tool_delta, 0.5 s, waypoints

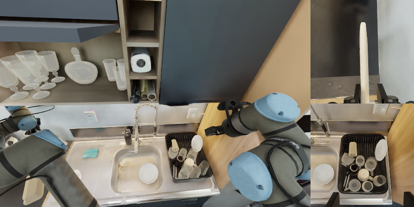R 304 463 361, -1 90 44, 99 -4 10, 88. L -848 779 587, -22 96 15, -9 -17 98, 25. Camera 1183, 2 63 78, 100 -4 0

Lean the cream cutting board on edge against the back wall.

L498508506488500498516
